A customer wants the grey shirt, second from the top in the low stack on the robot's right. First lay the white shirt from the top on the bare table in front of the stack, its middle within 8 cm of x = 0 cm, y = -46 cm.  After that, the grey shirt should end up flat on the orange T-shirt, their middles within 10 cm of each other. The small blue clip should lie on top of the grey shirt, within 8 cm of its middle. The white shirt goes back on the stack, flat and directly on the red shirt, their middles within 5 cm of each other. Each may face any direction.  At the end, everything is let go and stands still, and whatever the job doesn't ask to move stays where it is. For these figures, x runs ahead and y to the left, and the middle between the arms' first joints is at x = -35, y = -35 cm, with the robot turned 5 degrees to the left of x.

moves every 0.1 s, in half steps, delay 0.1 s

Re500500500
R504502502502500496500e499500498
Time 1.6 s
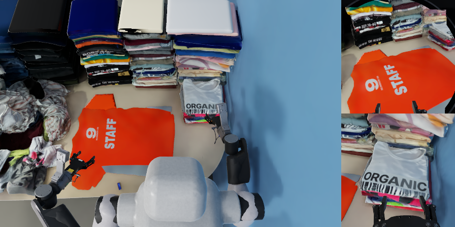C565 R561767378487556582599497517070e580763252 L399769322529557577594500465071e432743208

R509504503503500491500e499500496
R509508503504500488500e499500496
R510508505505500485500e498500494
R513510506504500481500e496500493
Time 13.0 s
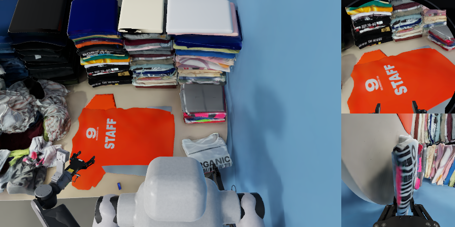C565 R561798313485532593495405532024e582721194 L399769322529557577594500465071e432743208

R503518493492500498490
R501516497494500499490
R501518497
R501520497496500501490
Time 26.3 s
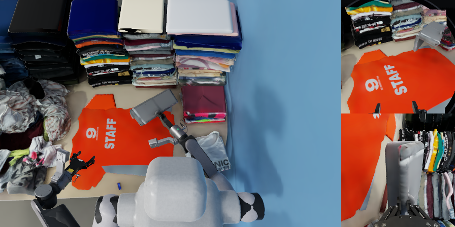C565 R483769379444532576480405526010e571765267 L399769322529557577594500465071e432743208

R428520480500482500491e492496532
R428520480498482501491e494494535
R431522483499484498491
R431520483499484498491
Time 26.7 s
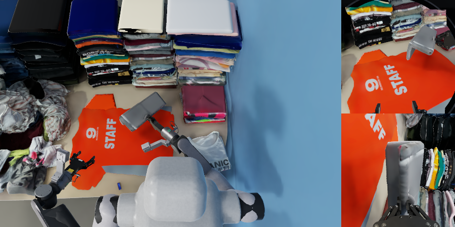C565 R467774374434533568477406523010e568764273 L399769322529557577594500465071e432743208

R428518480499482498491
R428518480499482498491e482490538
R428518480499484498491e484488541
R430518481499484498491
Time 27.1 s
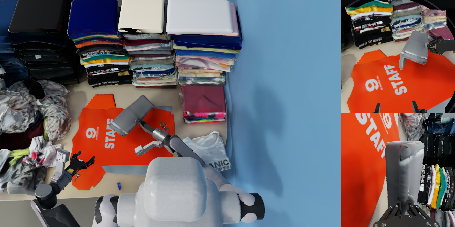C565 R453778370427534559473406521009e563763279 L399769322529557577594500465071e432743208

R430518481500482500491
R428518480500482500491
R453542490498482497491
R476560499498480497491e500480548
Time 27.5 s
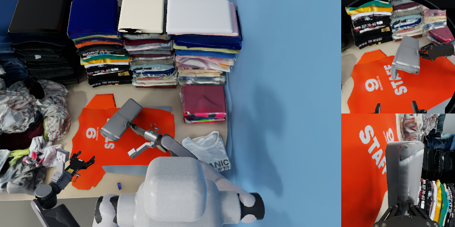C565 R440782366420534549471406517009e560760285 L399769322529557577594500465071e432743208

R512554500496490493491e525486534
R532534491497498488491
R539516479495500489491
R544512472492500488491
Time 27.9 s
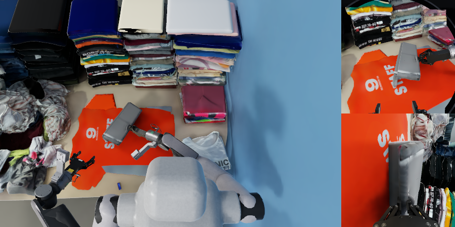C565 R444790365420539545465408519009e563759289 L399769322529557577594500465071e432743208

R548524471491500487491
R549532473492500488491
R530522483496500493491e529498498
R520526490496500493491e518496502
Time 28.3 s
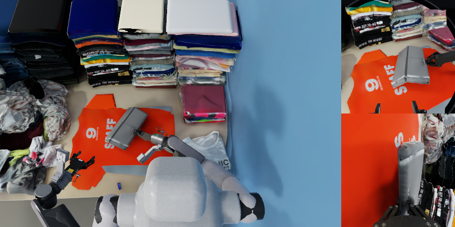C565 R452794360423548542458412523009e569760286 L399769322529557577594500465071e432743208

R515532490496500491491
R517536489495500492491
R512526492
R507526496497500495491
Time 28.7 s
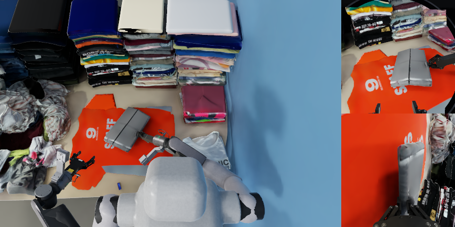C565 R456799359425552541454415525009e571760286 L399769322529557577594500465071e432743208

R504524495
R502524496
R502520496498500497491
R501522494
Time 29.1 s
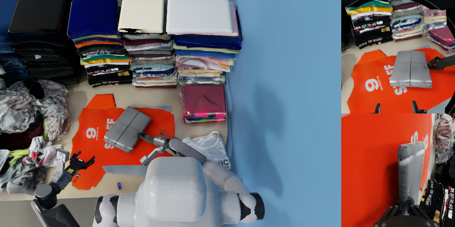C565 R456802358426554541453416526009e572760286 L399769322529557577594500465071e432743208

R499518496
R499518496498500497491
R499514496
R498508497
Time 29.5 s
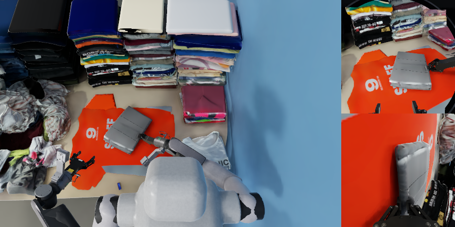C565 R457806358428556540451417527009e571760286 L399769322529557577594500465071e432743208

R499504498e504496507
R499504498e504496507
R503504501
R503504501
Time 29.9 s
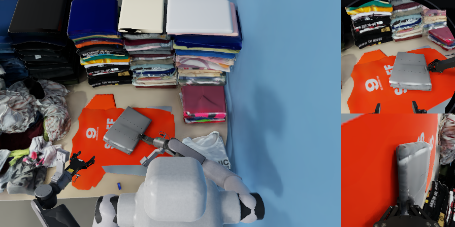C565 R456806358427556540451417527009e571759286 L399769322529557577594500465071e432743208

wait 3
R502500499499500503518
R502498499501500504518
R503496498501500502520
R505492497500500500509
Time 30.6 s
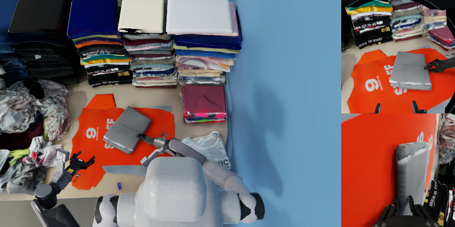C565 R457806358427555541452416527025e572759286 L399769322529557577594500465071e432743208

R513490491501500502505
R523488487502500503500
R511456495508500516500
R495422503515500526500
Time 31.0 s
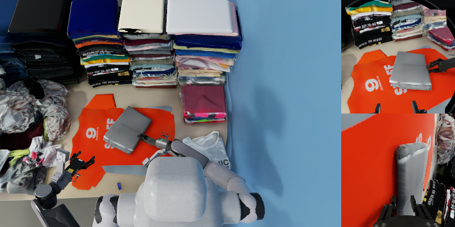C565 R459802356425552541454415525031e575759285 L399769322529557577594500465071e432743208

R494448502509500518500
R500486500
hold
hold
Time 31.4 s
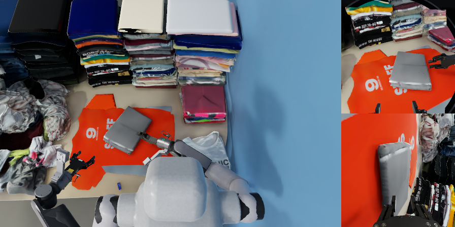C565 R458794357421542544463409520031e578760282 L399769322529557577594500465071e432743208

hold
R502500499e501502497
R501496494498502504500e500506486
R502492489496506512500e499510469
R503486483495510518500e498514453
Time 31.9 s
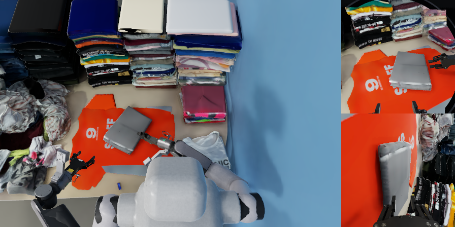C565 R459794356420541545465409522031e578760280 L399769322529557577594500465071e432743208

R512484478493514522500e498516439
R522482479492518524500e500516423
R537486480490522525500e499514410
R552488481491526527500e498510398
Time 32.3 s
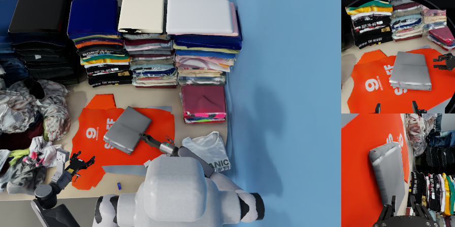C565 R463790353420530552483406528031e578763268 L399769322529557577594500465071e432743208

R569492481491532527500e498502387
R587502479491534523500e498492380
R606508476490538518500e499480374
R627514472493540514500e500468371
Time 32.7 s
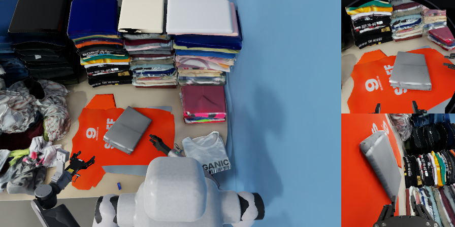C565 R481788350431518570509406533031e578761243 L399769322529557577594500465071e432743208

R641518463495542510500e500454371
R650522452495542503500e499442374
R657522441494540499500e500430379
R662516433496538493500e498420387
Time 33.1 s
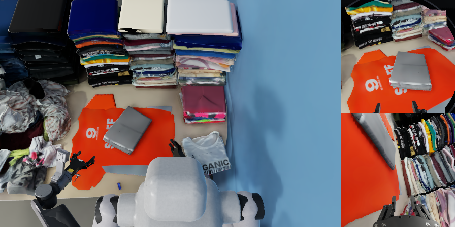C565 R507790344450516585521407530031e578753222 L399769322529557577594500465071e432743208

R658510423498534487500e500410397
R650500419499530484500e498404408
R639492416499526479500e498402420
R626482418499522477500e498400432
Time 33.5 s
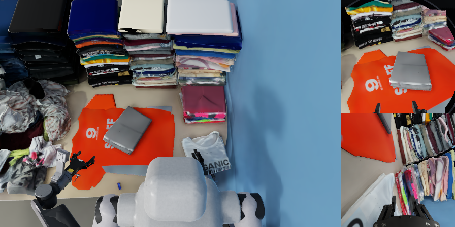C565 R542790328475519595518405524031e578734201 L399769322529557577594500465071e432743208

R609476422499516477500e498404446
R593472430499512479500e498408456
R578470440500508481500e497418466
R563470450500504481500e496428476
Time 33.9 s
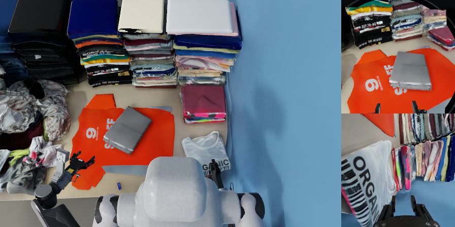C565 R561784314487521597506403522031e578717191 L399769322529557577594500465071e432743208

R546474461499502484500e498440482
R529478471498502489500e498456489
R516488485e498474494
R507494493e499490498
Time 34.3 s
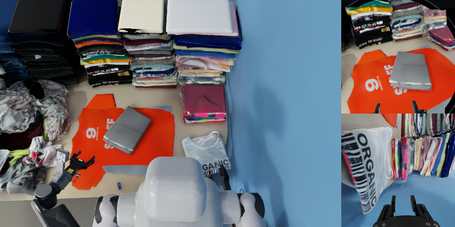C565 R567781308489523597498403523031e578707189 L399769322529557577594500465071e432743208

R502496499
hold
R501496502
hold
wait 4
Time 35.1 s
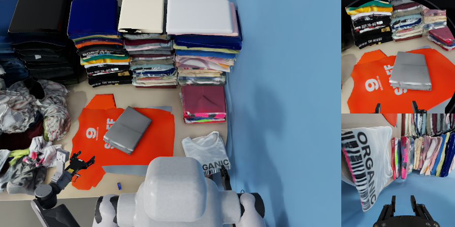C565 R568780308489523597498403523031e578706188 L399769322529557577594500465071e432742208

L504506499499504503500e496496498
L517520496497514507500e486486493
L534544490493526512500e472474487
L551566476490538514500e462460482
L568582461488548515500e454450480
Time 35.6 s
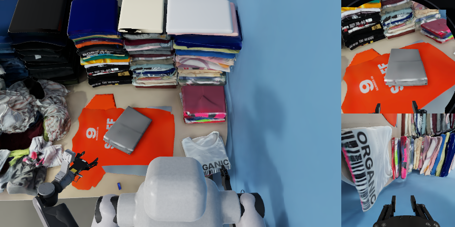C565 R568780308490523597498403523031e578706188 L405776320537561570586506449071e427738206

L576592441487554513500e449444483
L583594419485558510500e446440487
L582590403484558505500e448440493
L577580395486554500500e451444498
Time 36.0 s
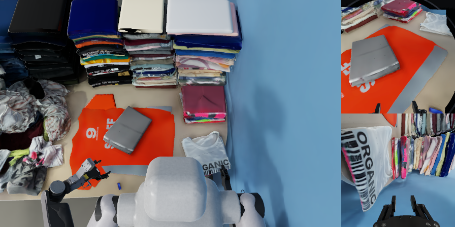C565 R568780308490523597498403523031e578706188 L419791309553569550562508422071e418728204

L565564395486546497500e461452502
L548546409488534496500e471462502
L528528441493522497500e481476503
L510514472496508498500e491490501
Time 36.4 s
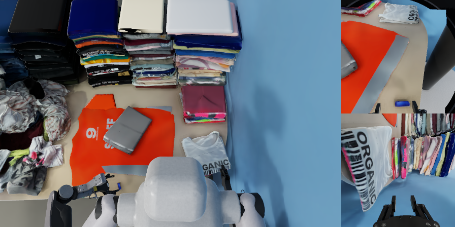C565 R568780308490523597498403523031e578706188 L432803290566570526535501406071e411720204

L502504492
hold
hold
hold
L504506502498500501490
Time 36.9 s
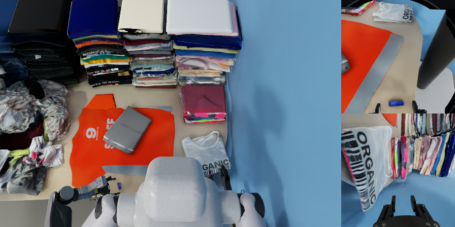C565 R568780308490523597498403523031e578706188 L432803289567570525535500406071e410719204

L507510503498500501490
L509510503500500500493e474476512
L508508505e468470514
L507510493
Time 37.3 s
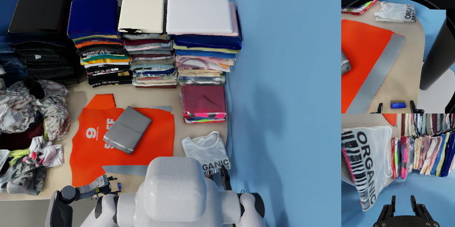C565 R568780308490523597498403523031e578706188 L433805290566570526536500407061e408717205

L505508497500498500500
L506508501
L506508501e487490509
L507508503e483488511
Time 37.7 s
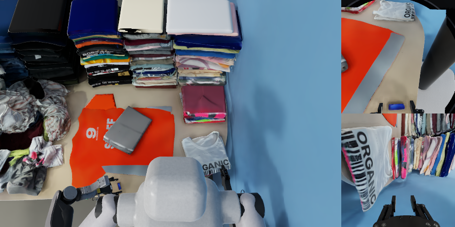C565 R568780308490523597498403523031e578706188 L434806290566571526537500407061e406716206

L505506497
L503508498
L500510500
L500510500
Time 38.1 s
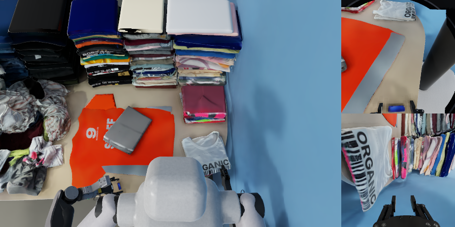C565 R568780308490523597498403523031e578706188 L435808290566571526536500407061e405715207

L500508500
L500510500
L501506502
hold
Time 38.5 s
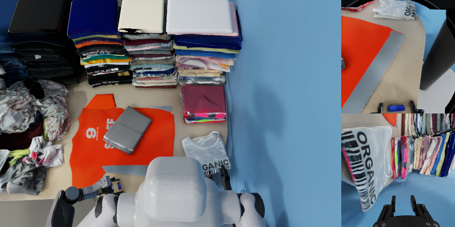C565 R568780308490523597498403523031e578706188 L435809290566570526536500407061e405716208

hold
hold
hold
L498504501500500500485
L497504499500500500485
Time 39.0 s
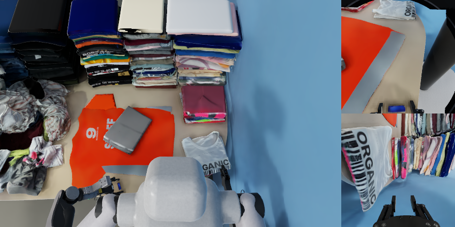C565 R568780308490523597498403523031e578706188 L436809290566570526536500407056e404716208

L496506498498500501460
L496506498498498501460
L496506498498498501464
L498506497498500501465
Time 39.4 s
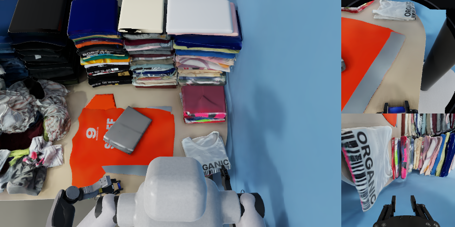C565 R568780308490523597498403523031e578706188 L436809291567570526536500407037e404716208

L498506497498500501465
L497506495
L497506495
L497506495
L495506496
L497506495
L497506495
L497506495
L497506495
L495506496
L495506496
L497494495
L497482495
L498484497
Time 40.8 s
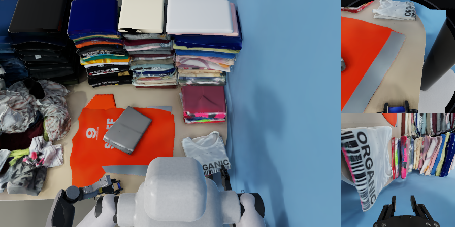C565 R568780308490523597498403523031e578706188 L435809290566571525536500407037e404716208

L499478503502500496490
L499472506503498493490
L498468508504500495490
L500468507504500495490
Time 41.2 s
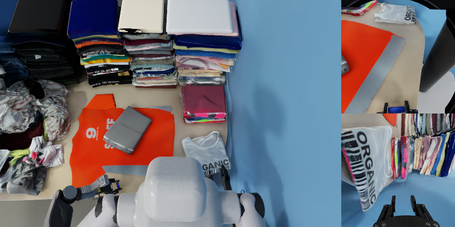C565 R568780308490523597498403523031e578706188 L435804291568569526537499407037e404714207

L498468508503500493490
L497468507503500493490e491482501
L497470507e491482501
L498484501
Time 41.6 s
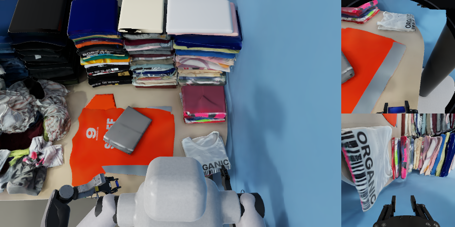C565 R568780308490523597498403523031e578706188 L435798292570565528537499407037e404712207

L501492502
hold
hold
hold
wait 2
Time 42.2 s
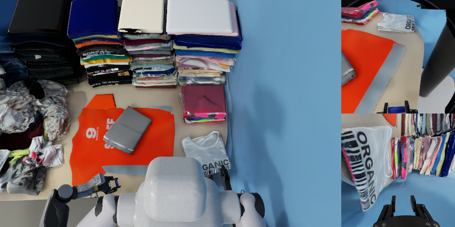C565 R568780308490523597498403523031e578706188 L435797292570565528537500407037e403711207

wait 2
L501500509501498497490e499506503
L509502535502490496490e498518508
L514508569504482495490e496534519
L522506600505476492490e494548530
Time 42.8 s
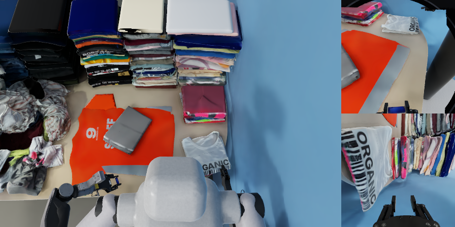C565 R568780308490523597498403523031e578706188 L436797297570564532541500409037e403713208

L525504622505470490490e493558540
L526504636503468491490e492564550
L528504642500468493490e491566563
L528500642498470494490e489562571
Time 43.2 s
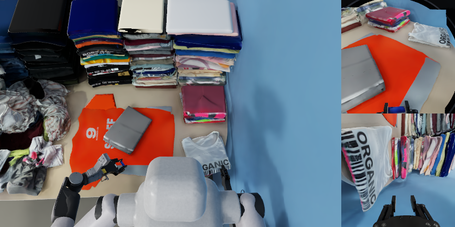C565 R568780308490523597498403523031e578706188 L441799326563559550563497423037e402725218

L525500634496472498490e489556579
L522500622493476504490e491548582
L519498607494480509490e491538582
L515496593495484510490e491528578
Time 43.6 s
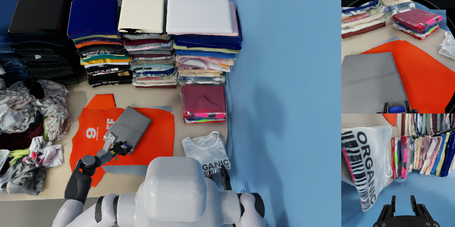C565 R568780308490523597498403523031e578706188 L444799347553562558576495435037e400734231

L510496574493488512490e492520572
L503496560493490512490e494512561
L500494543495494510490e495506547
L499498524498496508490e497502528
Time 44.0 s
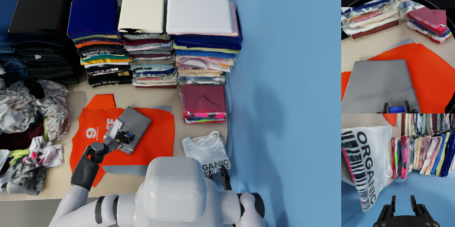C565 R568780308490523597498403523031e578706188 L445799361543569558582498443037e399738244

L498500511e499500510
hold
hold
hold
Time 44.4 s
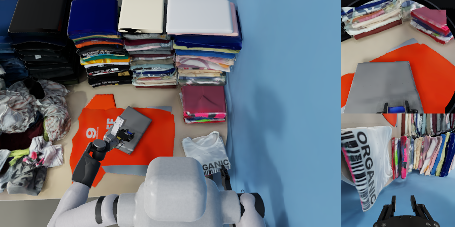C565 R568780308490523597498403523031e578706188 L445799363540570559583500444037e398738247

hold
L500506500
L500508500
L500510500
L500510500
L500512500
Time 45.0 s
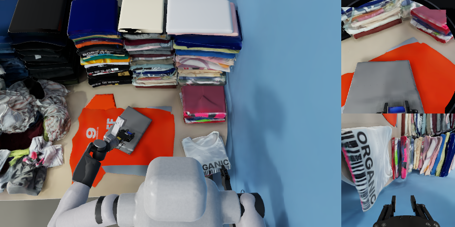C565 R568780308490523597498403523031e578706188 L445800363540571559583500444037e398739247

L500512500
L500510500
L500510500
L500510500
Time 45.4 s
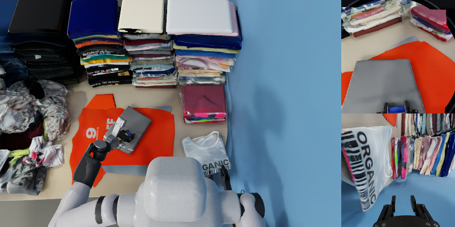C565 R568780308490523597498403523031e578706188 L445802363540571559583500444037e399739247

L500512500
L500508500
hold
hold
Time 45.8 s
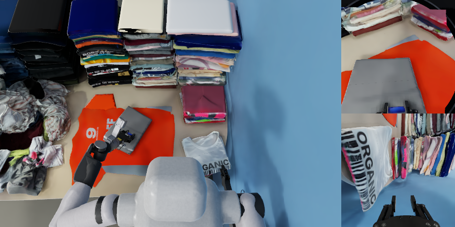C565 R568780308490523597498403523031e578706188 L445803363540571559583500444037e399740247

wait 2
L500500500500500500517
L500498500500500500517
L499490498500500500522
L498480497500500500511
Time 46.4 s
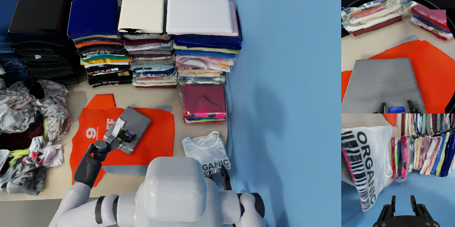C565 R568780308490523597498403523031e578706188 L445803363540571559583500444055e399739247

L494472494500500500505
L493470493
L492470491
L493468490
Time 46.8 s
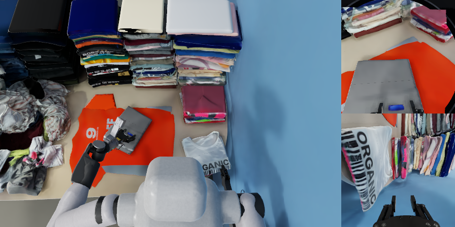C565 R568780308490523597498403523031e578706188 L444798362540571558583499444060e397737245

L491468489
L491470489
L491470489
L495472492
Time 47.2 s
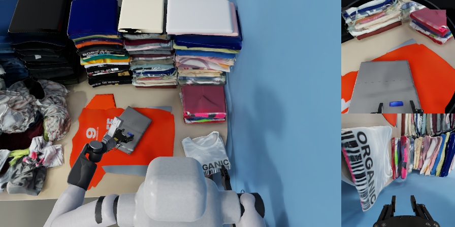C565 R568780308490523597498403523031e578706188 L442793359540571558583499444060e396734243

L497484495
L499494498
L500496500
L501494502
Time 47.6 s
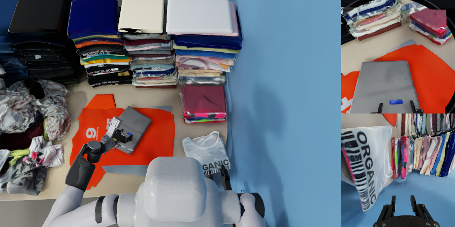C565 R568780308490523597498403523031e578706188 L442791359540571558583500444060e395733242

L501494502
L500496500
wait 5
R503532498494500499510
R506562494487500499510
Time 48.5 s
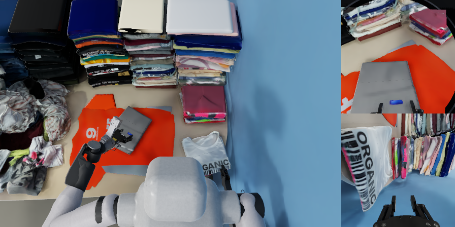C565 R568782308490524596498403524034e578707189 L442791359540571559583500444060e395733242

R506568494484500498507
R504566495484498498512
R506570494484498498511
R506568494484500498507
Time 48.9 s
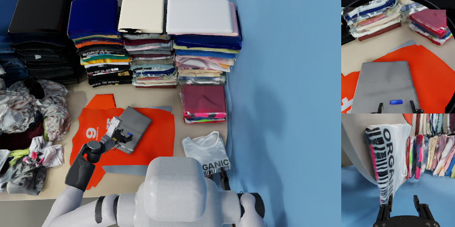C565 R570794306490535593496406534047e579712190 L442791359540571559583500444060e395733242

R499564503490500499500
R494558509
R494538509
R495518522
